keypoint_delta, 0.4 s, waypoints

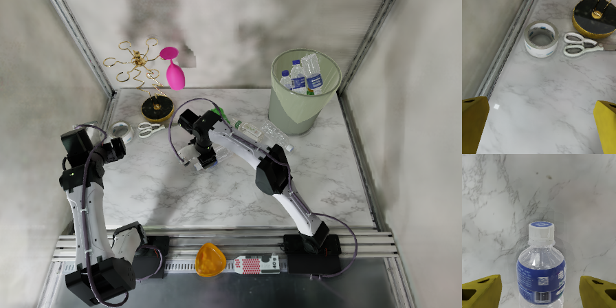R -109 859 473, -18 98 4, -56 -14 82, 56. L -413 713 435, -24 63 74, 95 0 31, 81. Camera 965, 1 87 50, 100 -1 0

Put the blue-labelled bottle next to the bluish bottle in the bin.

R485562500496499505503500498 L500500500504500501496500499
